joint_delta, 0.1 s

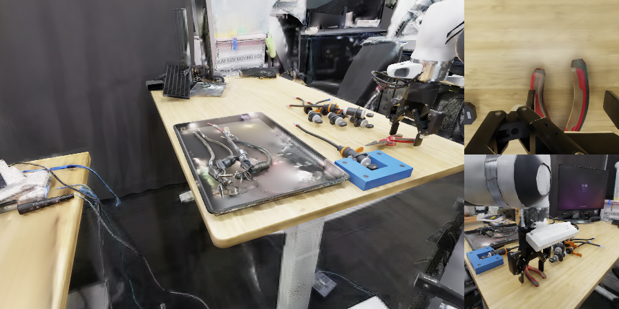R joints -111 50 69 -137 -69 131 -61, 383 -273 17, 2 1 -100, -93 37 -1, 75. Camera 206 534 346, 66 -58 -48, -67 -74 -3

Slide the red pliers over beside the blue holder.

R488487507482498498506501
